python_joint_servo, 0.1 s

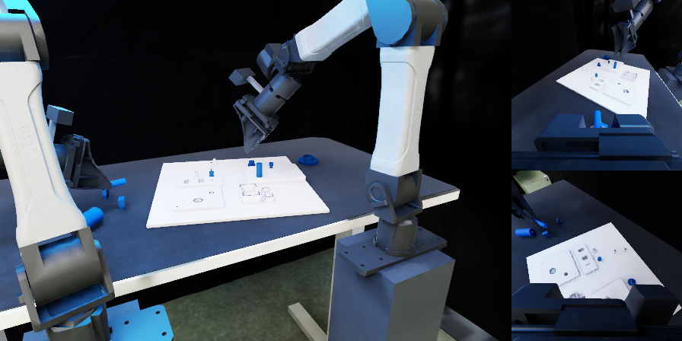R joints 8 92 66 -29 -25 -29, 372 -145 106, 46 49 -74, 71 -70 -2, 39. L joints 14 116 76 -48 70 86, 389 199 62, 24 -91 -35, -96 -27 3, 11. Camera -364 195 344, 85 -40 -35, -43 -90 -1
right.servo_j([0.134, 1.610, 1.160, -0.505, -0.435, -0.506])
right.gripper.move(0.039)
left.servo_j([0.241, 2.026, 1.329, -0.846, 1.218, 1.509])
left.gripper.move(0.011)

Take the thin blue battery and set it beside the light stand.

right.servo_j([0.127, 1.648, 1.209, -0.487, -0.335, -0.397])
right.gripper.move(0.040)
left.servo_j([0.315, 2.001, 1.318, -0.787, 1.213, 1.459])
left.gripper.move(0.000)
